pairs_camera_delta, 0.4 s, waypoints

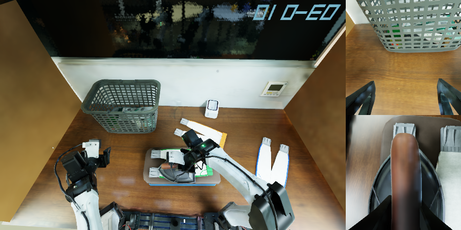R 24 251 717, -50 55 67, -2 -78 63, 29. L -348 168 711, -6 -37 93, 100 2 8, 74. Camera 862, -2 -65 -76

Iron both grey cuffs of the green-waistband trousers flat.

R: position x=-18 y=+11 z=+12 rotation rx=-2.4 ry=+2.4 rz=-0.5 grip=-29 | L: position x=+0 y=+0 z=+0 rotation rx=+0.0 ry=+0.0 rz=+0.0 grip=-1
